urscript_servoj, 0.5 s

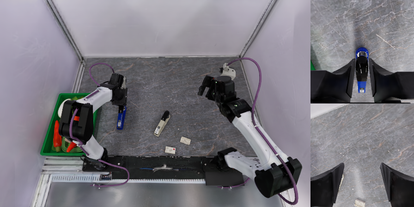R joints 18 59 53 -26 18 25, 315 -232 234, 86 -2 -51, -15 -96 -22, 81. L joints -12 96 59 -30 -3 -9, 339 233 56, 41 -3 -91, -5 -100 1, 29. Camera -161 14 954, 48 2 -87, 1 -100 -2
servoj([0.3210, 1.0366, 0.9240, -0.4603, 0.3074, 0.4387]) # right
rq_move(0) # right
servoj([-0.2154, 1.6747, 1.0270, -0.5155, -0.0605, -0.1585]) # left
rq_move(165) # left

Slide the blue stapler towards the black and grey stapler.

servoj([-0.2138, 1.6828, 1.0014, -0.5170, -0.0565, -0.1586]) # left
rq_move(194) # left
